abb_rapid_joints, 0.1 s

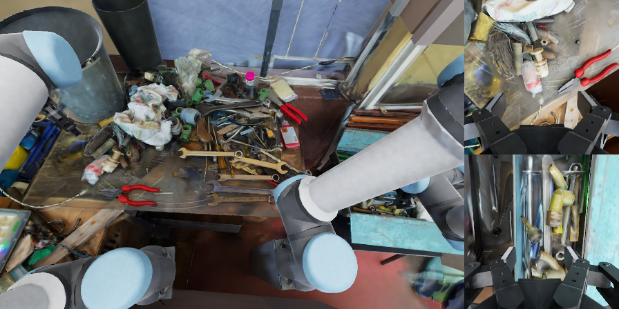R joints -261 -70 131 -150 -90 17, 201 -640 -24, 0 1 -100, -99 13 0, 60. L joints -172 -103 113 -100 -90 49, 371 414 264, 0 0 -100, -66 -75 0, 85. Camera 18 1 706, 47 -5 -88, -7 -100 3
T_ROB_R: MoveAbsJ [-260.7,-70.0,130.6,-150.5,-90.2,16.9], vmax, fine, tool0;
T_ROB_R: g_MoveTo 59.8;
T_ROB_L: MoveAbsJ [-172.3,-102.7,113.1,-100.4,-90.1,48.5], vmax, fine, tool0;
T_ROB_L: g_MoveTo 84.9;

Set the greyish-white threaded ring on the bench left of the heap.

T_ROB_R: MoveAbsJ [-260.6,-70.3,130.7,-150.5,-90.2,17.0], vmax, fine, tool0;
T_ROB_R: g_MoveTo 59.7;
